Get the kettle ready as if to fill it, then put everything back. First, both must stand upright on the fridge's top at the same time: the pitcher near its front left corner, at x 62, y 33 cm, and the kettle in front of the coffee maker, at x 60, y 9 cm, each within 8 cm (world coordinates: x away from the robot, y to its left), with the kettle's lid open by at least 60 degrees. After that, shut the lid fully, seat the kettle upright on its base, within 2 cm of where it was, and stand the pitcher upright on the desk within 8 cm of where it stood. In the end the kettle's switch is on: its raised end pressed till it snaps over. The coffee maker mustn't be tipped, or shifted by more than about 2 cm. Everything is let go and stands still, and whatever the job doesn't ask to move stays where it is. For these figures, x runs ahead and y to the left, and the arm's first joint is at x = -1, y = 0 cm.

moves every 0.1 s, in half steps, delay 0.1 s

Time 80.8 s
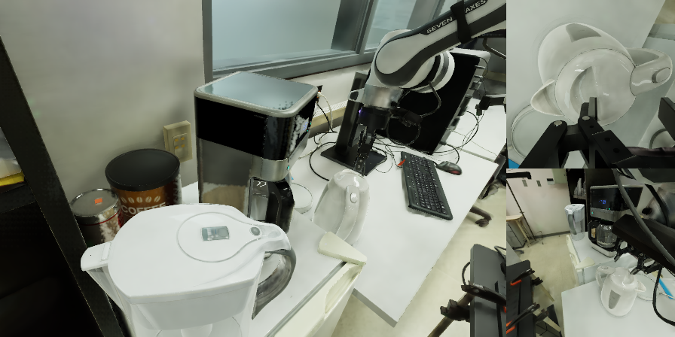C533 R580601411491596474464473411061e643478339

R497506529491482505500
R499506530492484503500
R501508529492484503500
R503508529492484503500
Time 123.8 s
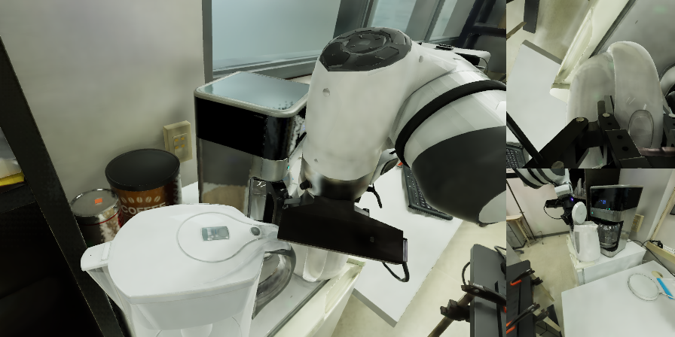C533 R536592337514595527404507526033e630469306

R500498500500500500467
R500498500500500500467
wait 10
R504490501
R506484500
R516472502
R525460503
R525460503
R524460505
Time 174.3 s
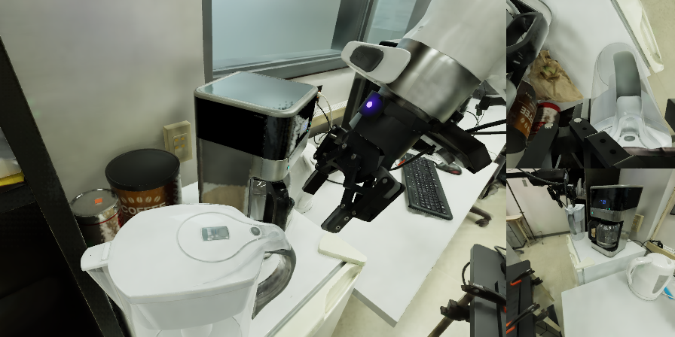C533 R523564320460591494519501402072e655461295

R462500483497490497500
R467500485496492499500
R469500486498492499500
R471500486499492497500
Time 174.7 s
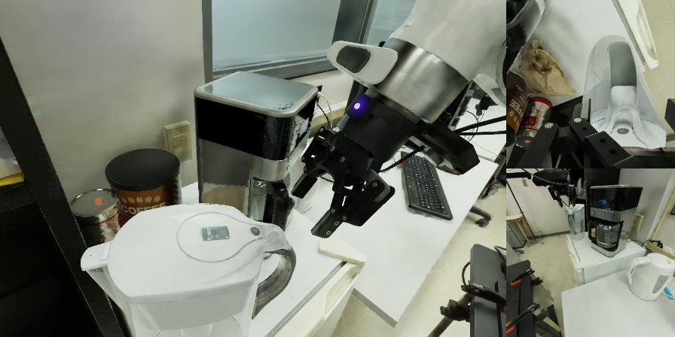C533 R520564318460591491523501403072e652462296

R470500484499492497500
R475500488499494497500
R480500492
R483500493
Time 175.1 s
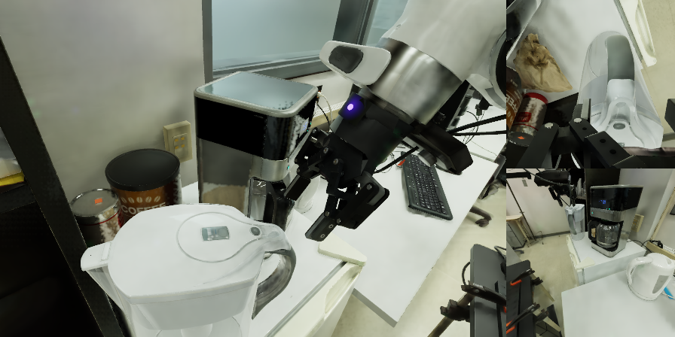C533 R518564317460591491525501403072e650462296

R487500495
R487500495
R488500497
R492500499
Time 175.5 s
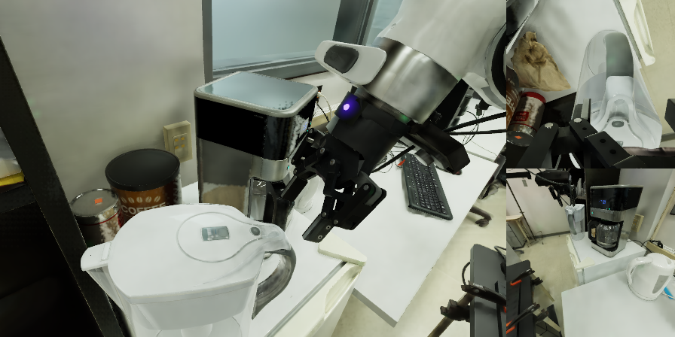C533 R517563316461591490526500403072e649462296

R497500503
R501500503
R503500503
R503500503
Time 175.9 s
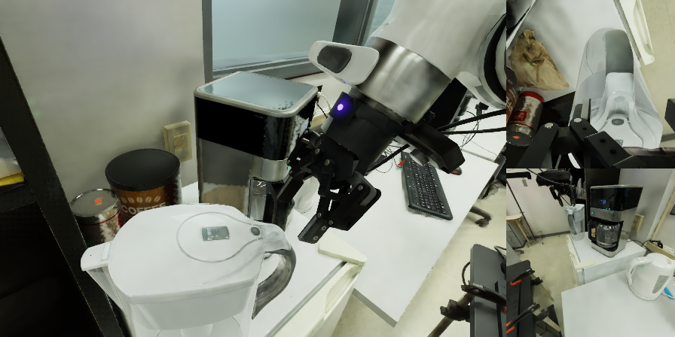C533 R516564316461591490526500403072e648462296

R503500503
hold
hold
hold
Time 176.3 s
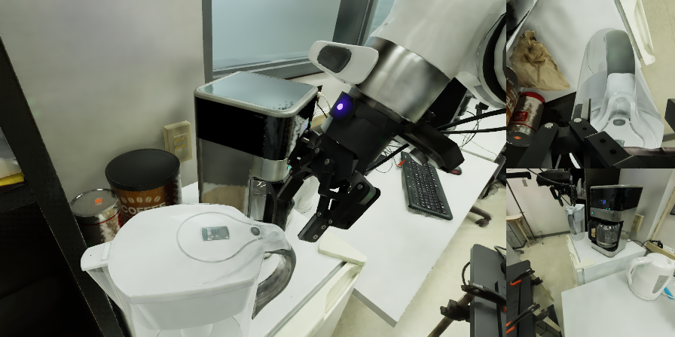C533 R516564316461591490526500403072e648463297

hold
R496526499496500505500
R491552496493500508500
R484578498493502517500
R480588501496504522500
R480584501500504522500
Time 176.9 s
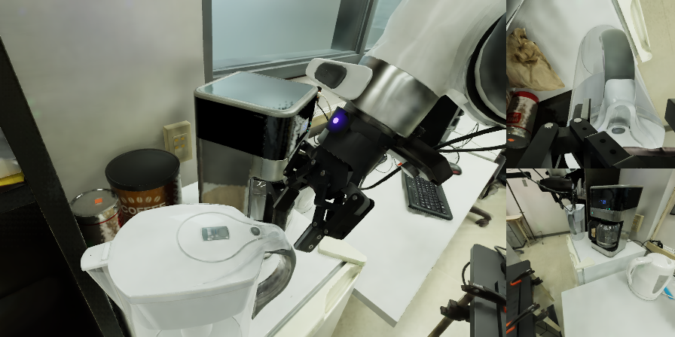C533 R514571315456588484526496404072e644464297

R487562501502504516500
R483544500505504515500
R480530501506504513500
R478524500506504513500
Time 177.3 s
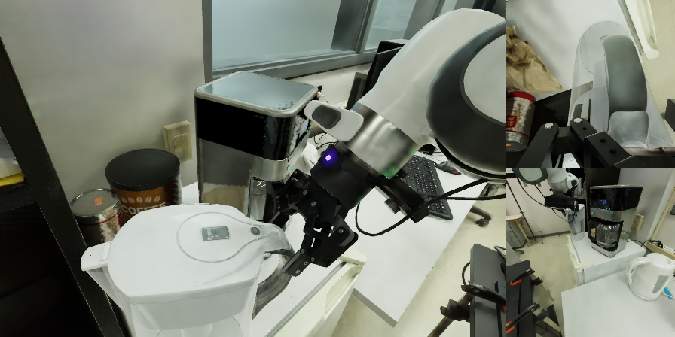C533 R512580315449585483526496404072e638465298

R478520502504506510500
R479516504505506509500
R478514506506504507500
R476512506507504505500
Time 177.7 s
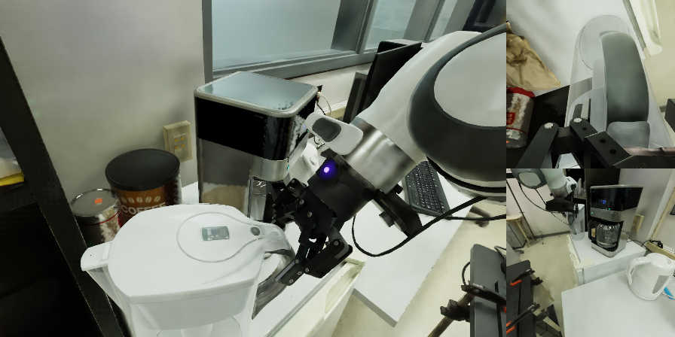C533 R510582313446583483526497403072e635466298

R475510507506504502500
R474510507506504502500
R480508507506506502500
R484508507506506502500
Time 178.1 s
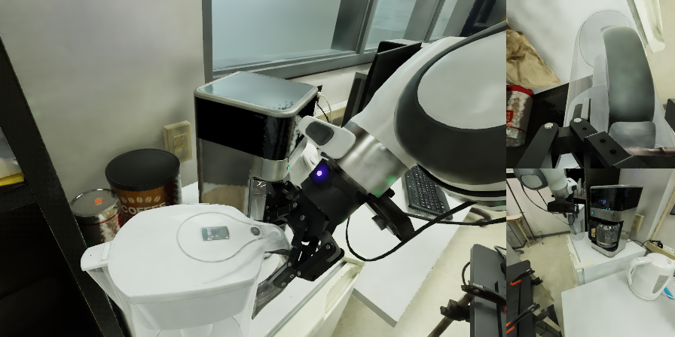C533 R507583313446582483526497404072e633467298

R491506507506506502500
R493504508506504502500
R494504509506504502500
R494504509506504502500
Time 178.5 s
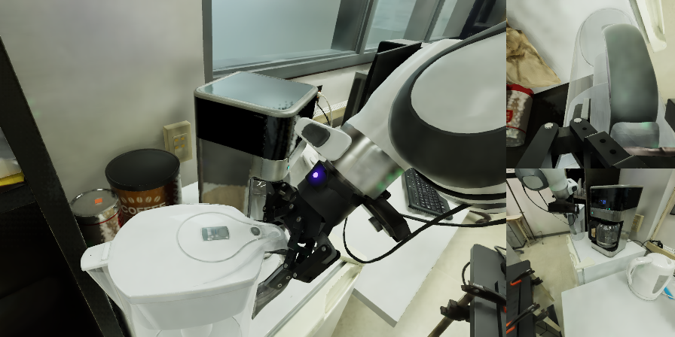C533 R507583313446582483526498403072e632468299

R495504507504504501500
R497504503
hold
hold
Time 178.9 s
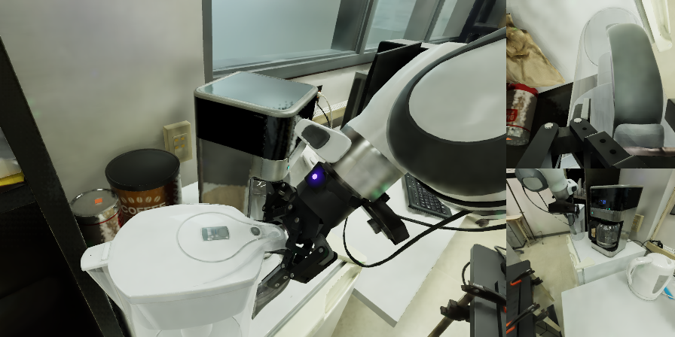C533 R506583314445582486524499403072e631468298

hold
hold
hold
hold
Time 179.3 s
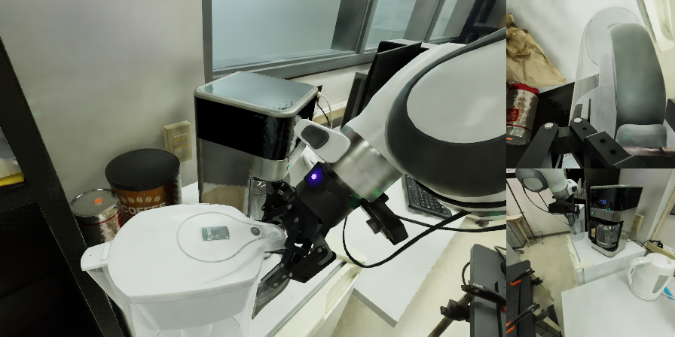C533 R506584314444582486524500403072e631468298

hold
hold
R501498498500500500460
R501498498500500500460
R501498498500500500460
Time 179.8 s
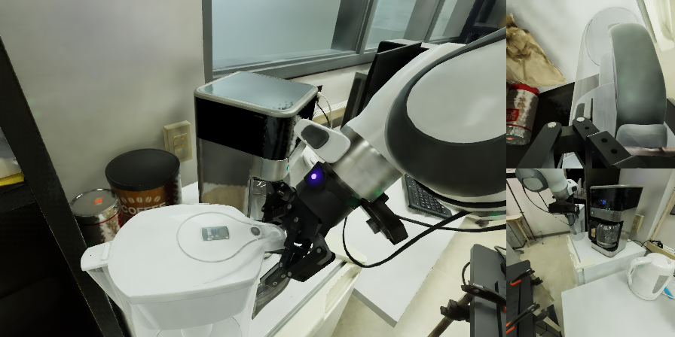C533 R506584314444582486524500403058e631468298

R501498498500500500460
R501498498500500500460
R500498496500500500462
R500498496500500500466
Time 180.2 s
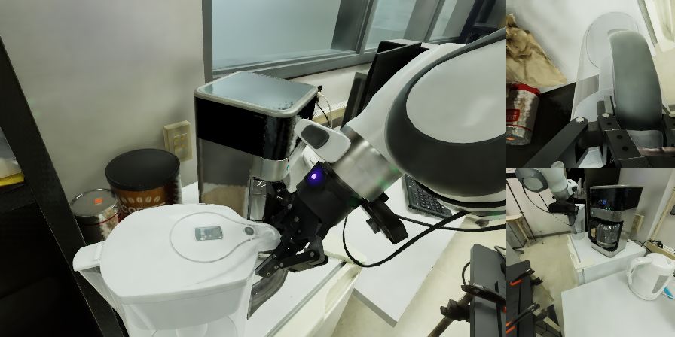C533 R506584314444582486524500403034e631468298

R500498496500500500466
R500498496500500500466
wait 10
R502490501
R502480501
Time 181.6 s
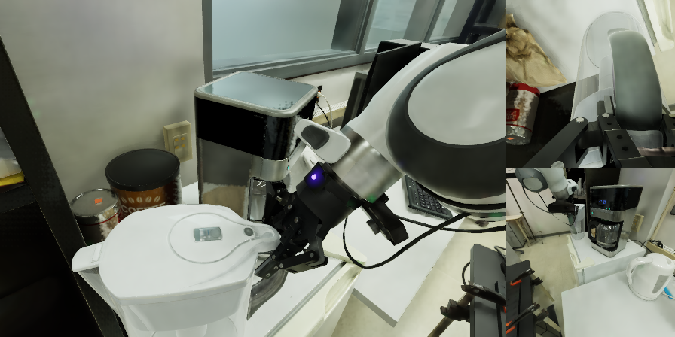C533 R506583314445582487524500403034e631468298

R502466501
R504452501
R506454502
R507458505
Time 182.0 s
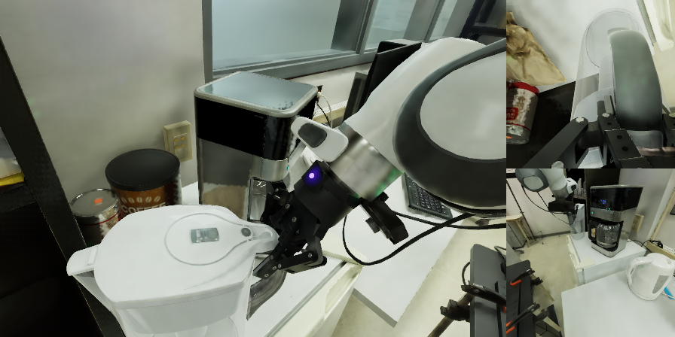C533 R505583313446583487524501403034e631468298

R507460509
R506462513
R506462513
R506462513
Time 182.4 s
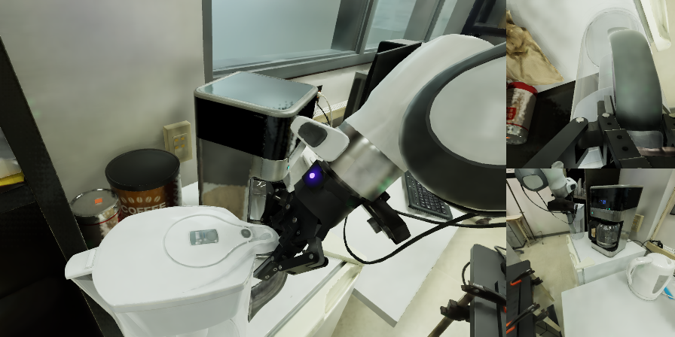C533 R506582312446583487525500403034e632468298

R504464512
R501470507
R501482503
R501494498
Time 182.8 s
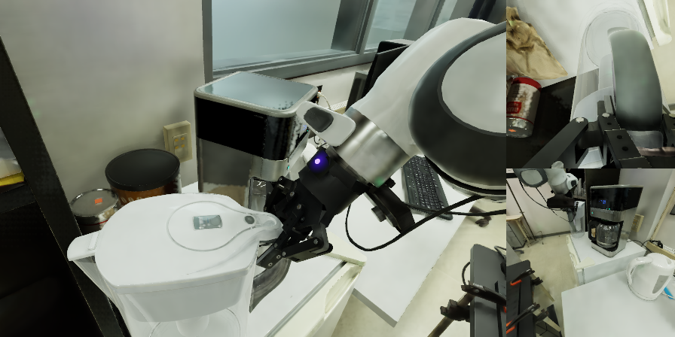C533 R506577314444582486524500403034e635466298

R499504497
R498508499
R496506500
R495504502
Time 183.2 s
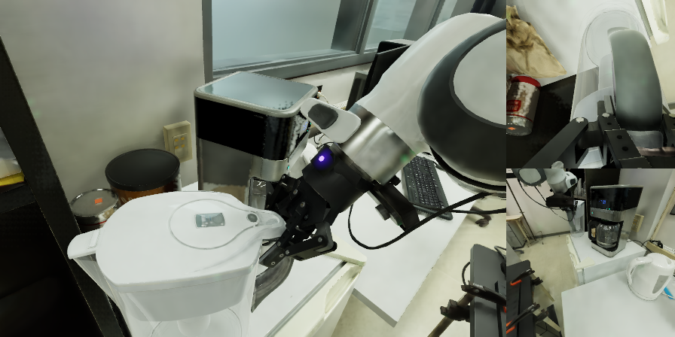C533 R507577314445582486524500403034e636466297

R493502501
R492502503
R514482508500498500490
R535460514500496500490
R563450521500492500490
R587444526499492502490
R601444527499490502490
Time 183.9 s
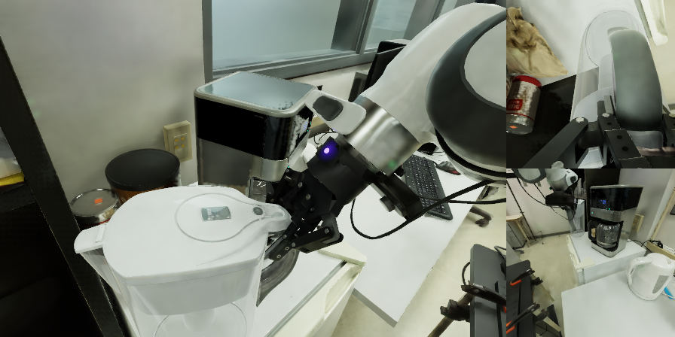C533 R511573316445582485526499403034e641464297

R612454527502486501490
R614462526502484501490
R613470526502484501490
R612476527502484501490
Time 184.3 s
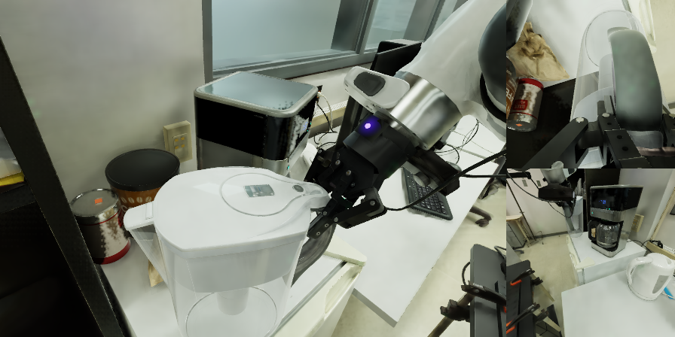C533 R523568320446582482530499404034e653462296

R611478529501486503490
R608478530501486503490
R606478532501488503490
R606478532503488503490
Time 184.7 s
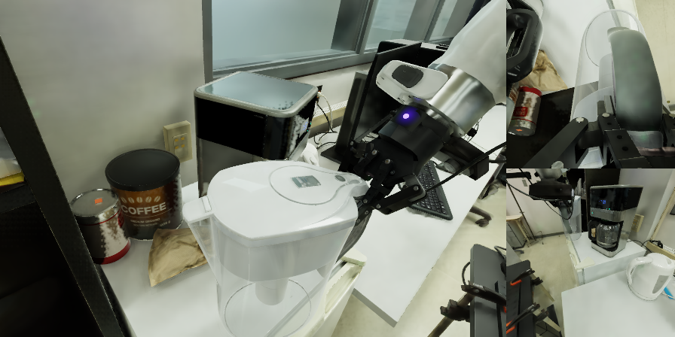C533 R539567326448583479535498406034e666461294

R604478531502490505490
R601478532502492505490
R600478536500494504490
R597478537500496504490
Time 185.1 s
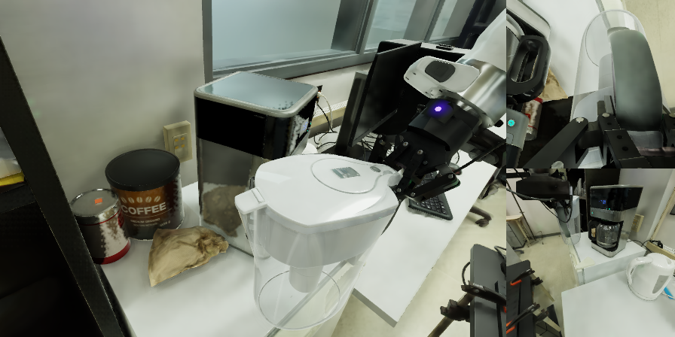C533 R551566332449583478537499407034e676462292

R596478540500498504490
R593480542501500507490
R591480541501502507490
R591480543500504506490
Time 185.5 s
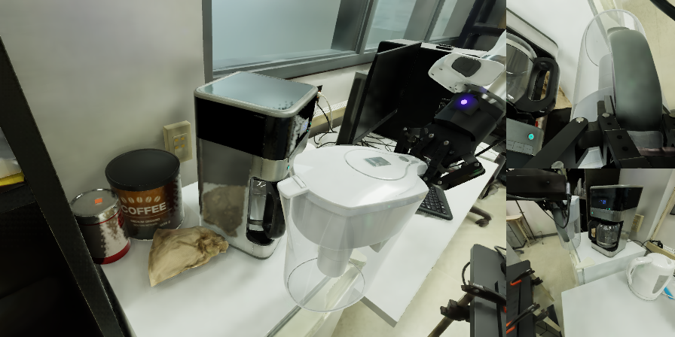C533 R564565339449583479536499407034e685464288

R587480546500506504490
R585480547500508504490
R581482552501512507490
R577482555501512507490
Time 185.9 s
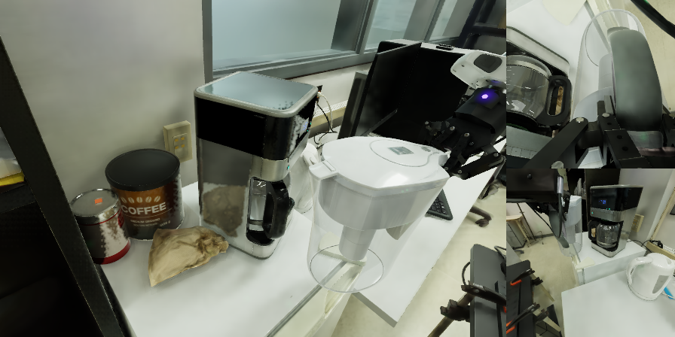C533 R577565347448583482531499405034e691466283

R577484556501514507490
R572484561500516504490
R568486566500518504490
R564486566500518504490
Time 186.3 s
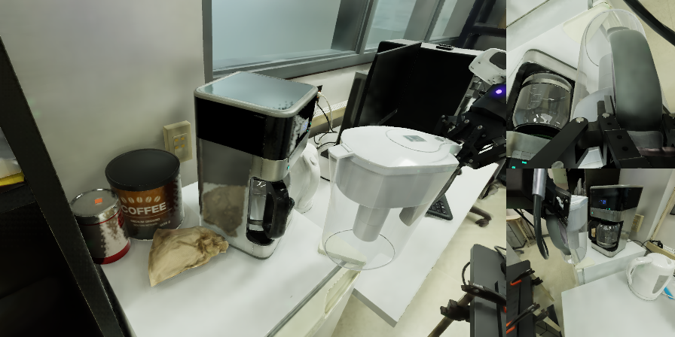C533 R590565358446583488521499402034e693468278

R557488572500522504490
R552486579502524505490
R548486586502526505490
R544494595503530503490e468486511
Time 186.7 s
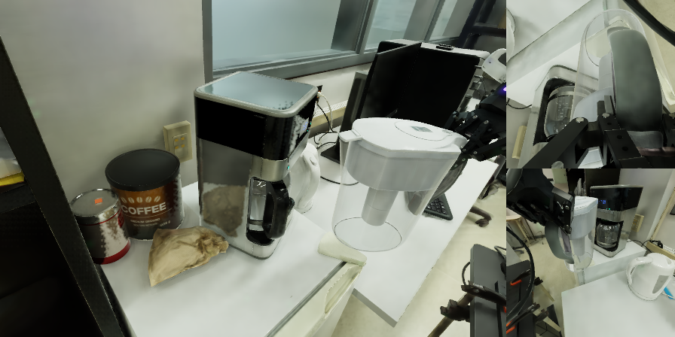C533 R598565366444583493510498401034e693468277

R542506601504534501490e458480524
R538514604502534501490
R530532596502536501490
R526548592499536502490
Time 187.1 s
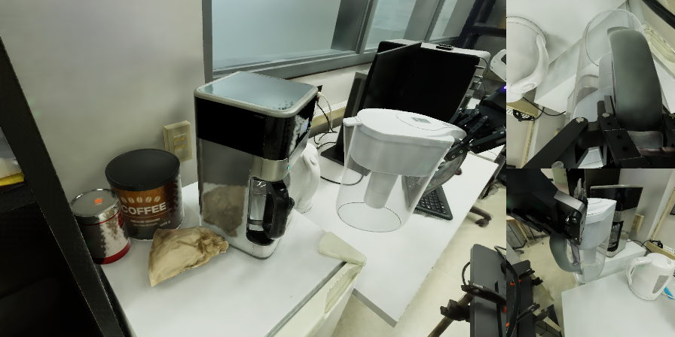C533 R605567378443582503495500400034e690467279

R519552581500532500490
R512564567502526501490
R505574558504520501490
R501580550504516501490
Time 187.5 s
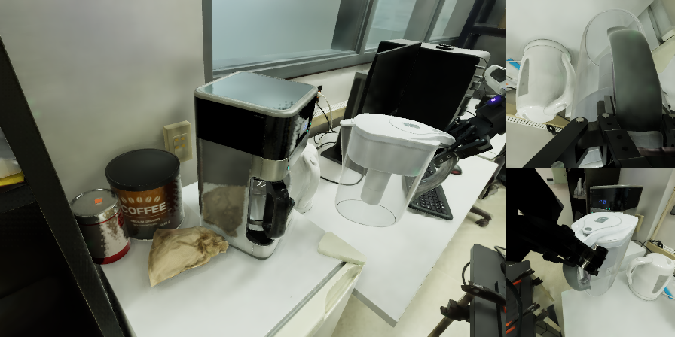C533 R609576387444582511478498403034e684464287

R500588539504510500490
R499592534505504498490
R496590531506500496490
R497590529509496495490
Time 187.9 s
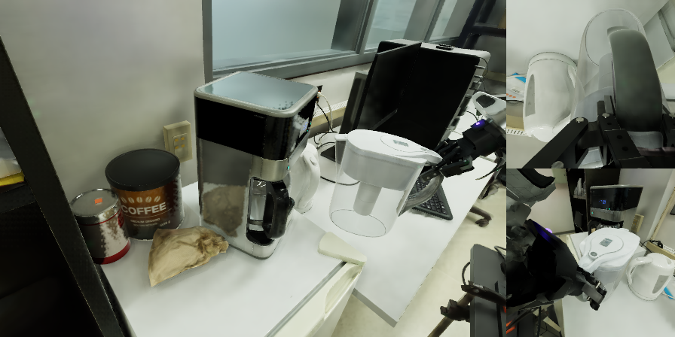C533 R609592389443581513472496404034e675462301

R497588529509494495490
R495582528509492495490
R493560527507492499490
R493550527507494499490
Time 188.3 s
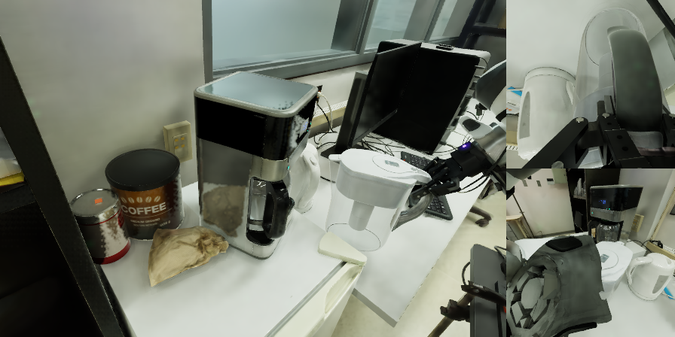C533 R609605388445583513473497404034e661463310

R493542527506496500490
R494536526506496502490
R496526522506496502490
R496522520506496502490
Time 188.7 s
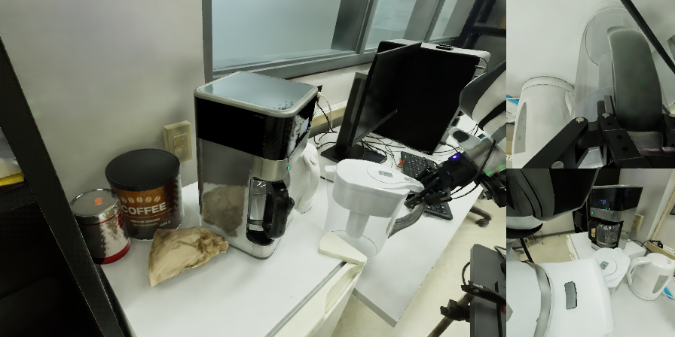C533 R608611389446583513474498403034e652465314

R497518518507498505490
R495514517507498505490
R496514516507498505490
R496514516505498504490
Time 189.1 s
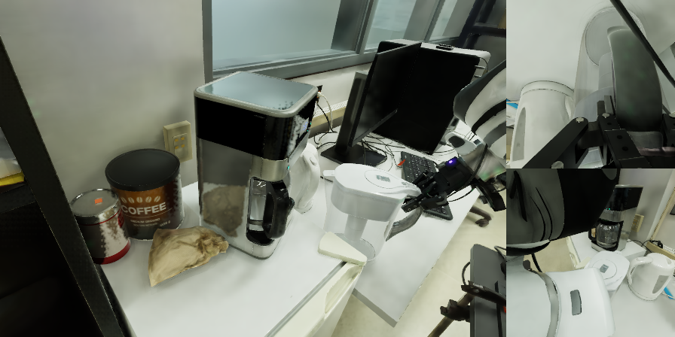C533 R608614390446583513474498403034e647466316

R499518514505498504490
R501518513
R504516510
R507514509
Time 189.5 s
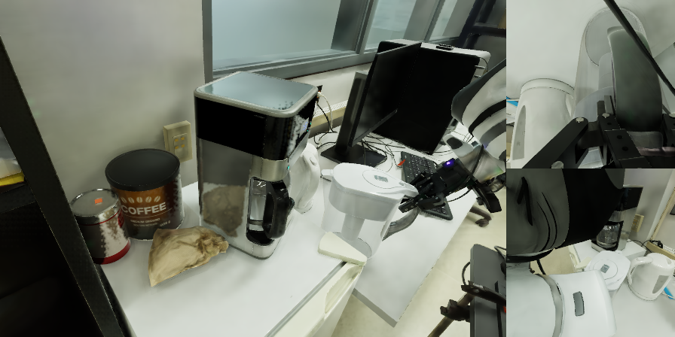C533 R607615391445582513474499403034e645467317

R508514507
R508512507
R508512507
R508512507
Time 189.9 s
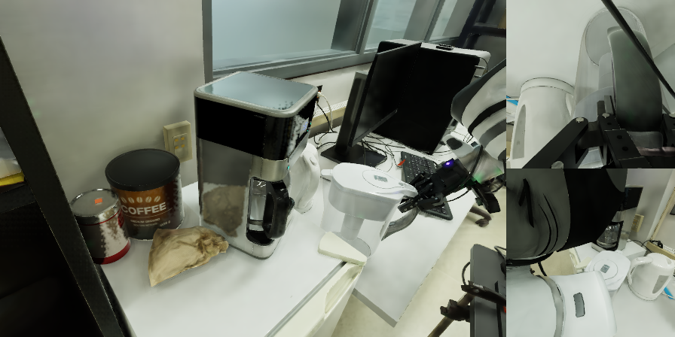C533 R607615391444582514475499403034e644467318

R507510505
R505508504
R504506501
R503506499
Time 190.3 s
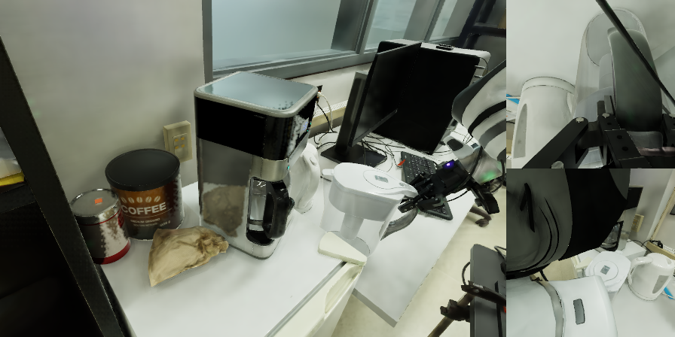C533 R608616392443581514475500403034e643468319

R503506499
R503506497
R503506497
R503504497499500497540
R503504497499500497540
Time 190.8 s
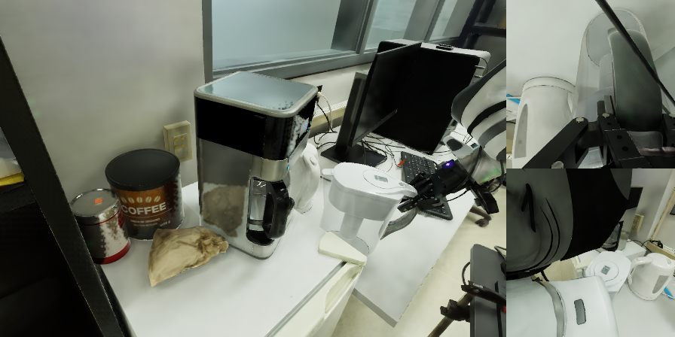C533 R608616392443581514475500403034e643468319

R503504497499500497540
R502504494499500497540
R505504493499500497530
R507502494499500497520
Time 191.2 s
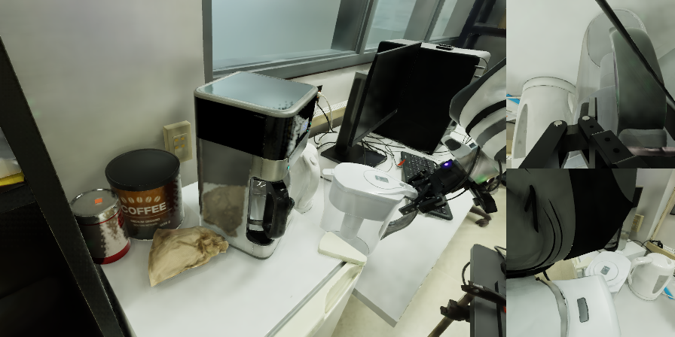C533 R607616392444581514476500403066e642468319

R507500494498502499511
R506500496
R504500495
R504500495
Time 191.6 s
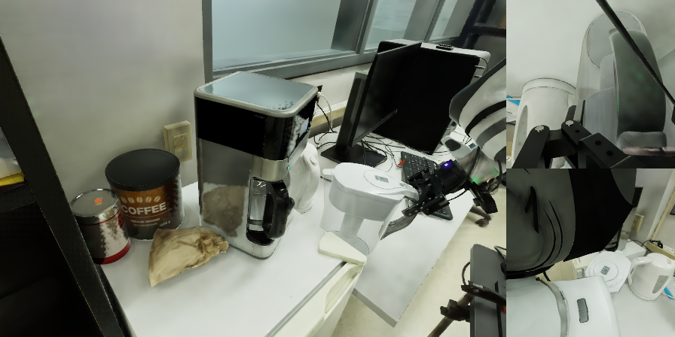C533 R608617392444582514475500403082e642468319

R504500495
R502498494
R501498496
R501498496
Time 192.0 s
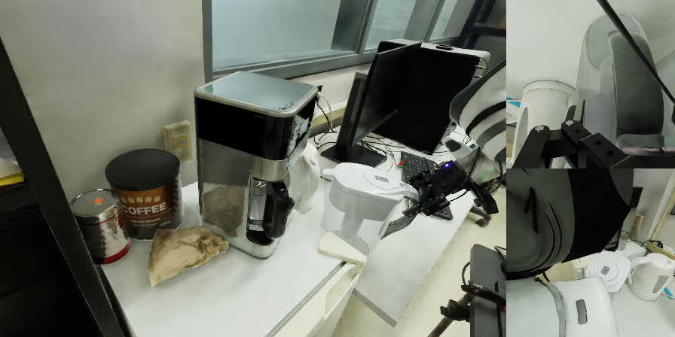C533 R608617392445582514475500403082e642468319

R499496497
R499496497
R498496499
R515486495500498500500
R532476491
R550456488500498494500
R561438483499500491500
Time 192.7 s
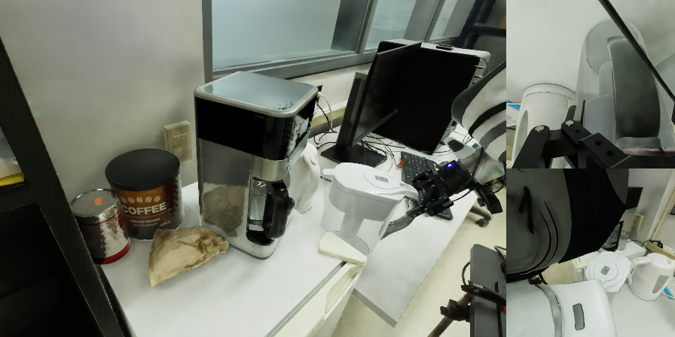C533 R611617391447583513476500403082e645467318

R546416482499504482500
R528398479497508475500
R500388472495512470500
R486384464494516465500e614484367
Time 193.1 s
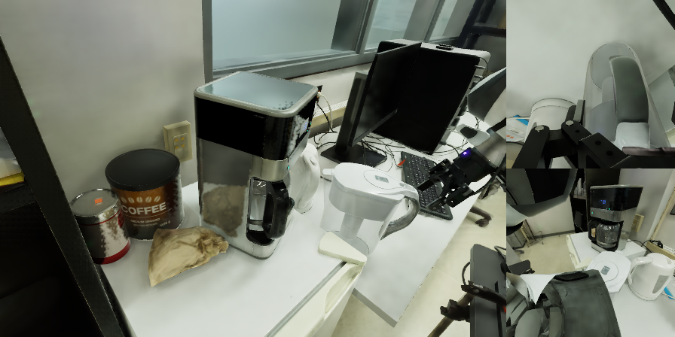C533 R620608390458590511475500403082e659463311

R481386451491520462500e577490356
R483390441492524456500e546496348
R479404423490526455500e529500352
R480418406487526456500e517506360
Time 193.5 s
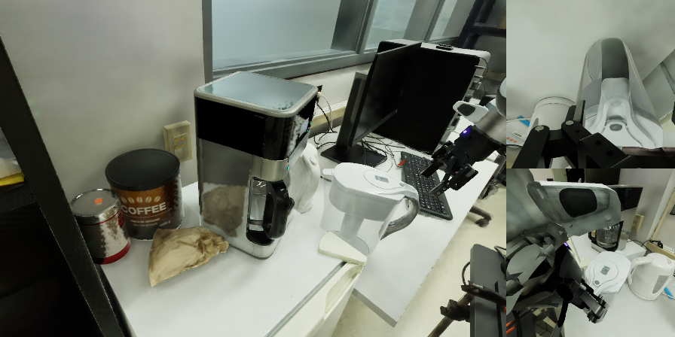C533 R615595387470595510471501404082e671462298

R482438400487524462500e513510380
R488460407488520471500
R496480423488514480500
R506496447490510487500
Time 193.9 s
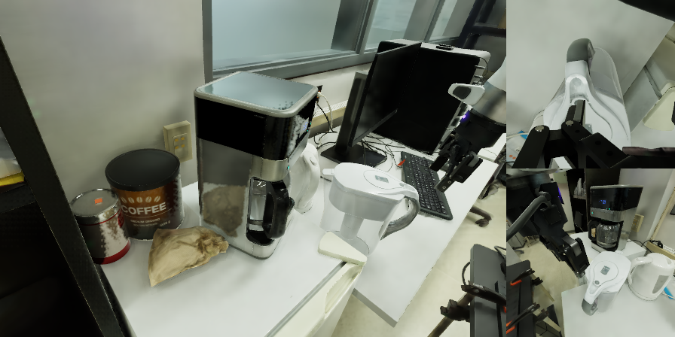C533 R608583374487599508461503408082e673462282

R506502457489506489500
R506504459491506490500
R503504460491504490500
R502504462491504490500
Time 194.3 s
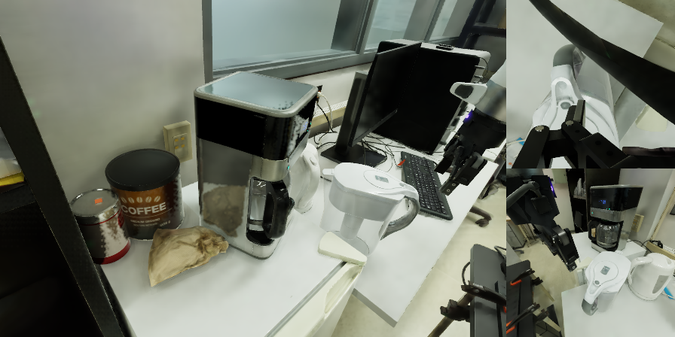C533 R608583370489599507459502409082e674463278

R501504464491502490500
R503504465490502492500
R501504466492502493500
R501504466492502493500
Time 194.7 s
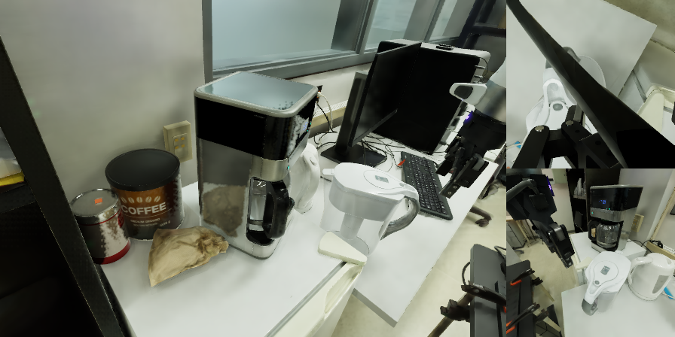C533 R607582368491599507458502409082e674464276

R500504468492502493500
R503506471491500494500
R503508475491500494500
R505508476491500494500
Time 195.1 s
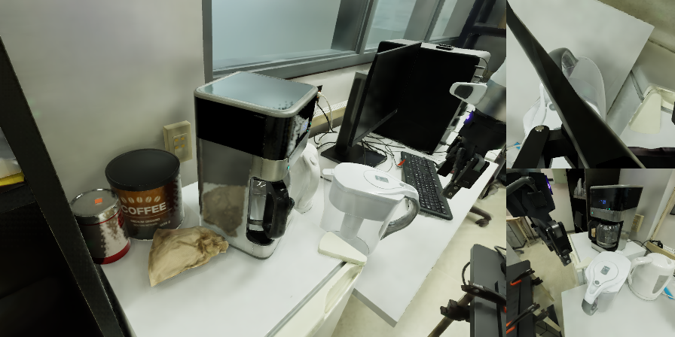C533 R606581366492599507457502410082e675464275

R504508478491500494500
R504508478491500494500
R502506484495500496500
R498504488
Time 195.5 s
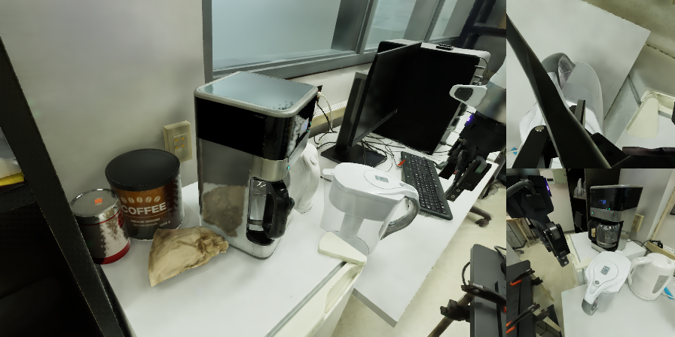C533 R607582364493600504457501410082e675464275

R498502495
hold
hold
hold
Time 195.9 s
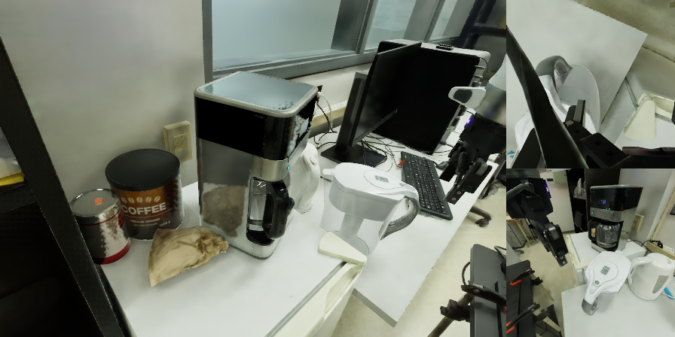C533 R606583363494600503457501410082e675464275

hold
hold
hold
hold
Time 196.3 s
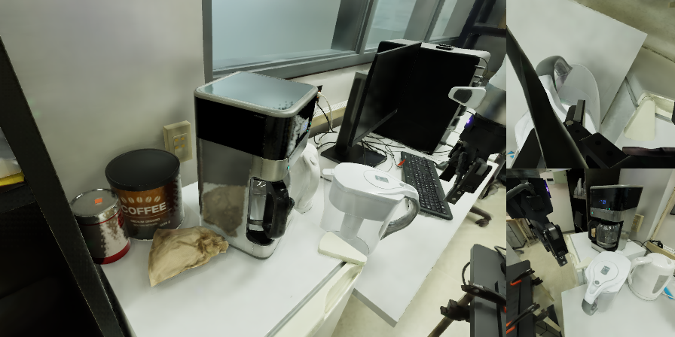C533 R606583363494600503457501410082e675464275

hold
hold
hold
hold
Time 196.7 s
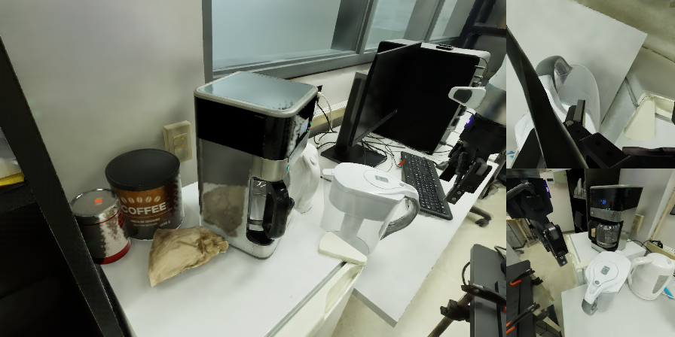C533 R606583363494600503457501410082e675464275

hold
hold
hold
